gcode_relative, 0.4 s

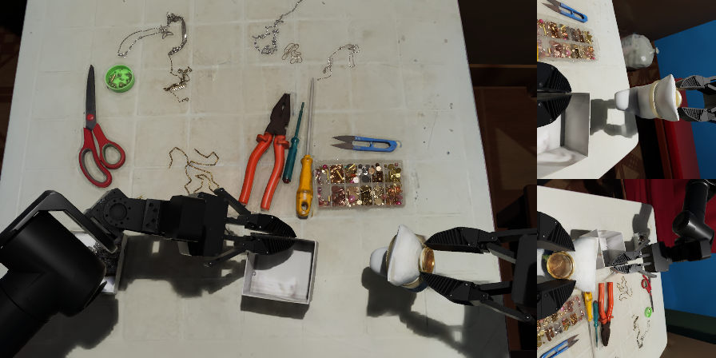R 261 -141 192, 20 84 -50, 97 -23 1, 33. L 304 43 109, -4 -89 -46, -98 13 -15, 2. Camera 155 12 877, 29 7 -95, 2 -100 -6

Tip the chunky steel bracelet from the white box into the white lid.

T1 G91 G1 X0.0 Y0.0 Z0.0 A0.0 B0.0 C0.0 S0.0
T2 G91 G1 X2.3 Y-26.0 Z-43.4 A3.2 B7.6 C-3.7 S0.0
